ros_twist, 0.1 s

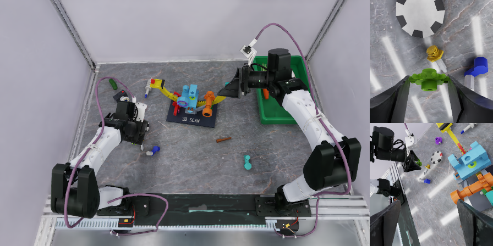R 348 -81 286, 27 93 -26, 70 -37 -61, 79. L 263 272 72, 43 -5 -90, -27 -96 -7, 53. Camera -149 24 948, 48 4 -88, 1 -100 -4

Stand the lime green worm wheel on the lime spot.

right_twist: {linear: {x: -0.016, y: 0.110, z: -0.012}, angular: {x: -0.03, y: 0.59, z: 0.35}}
right_gripper: {position: 0.079}
left_twist: {linear: {x: 0.046, y: -0.108, z: 0.078}, angular: {x: -0.23, y: -0.59, z: -0.21}}
left_gripper: {position: 0.038}
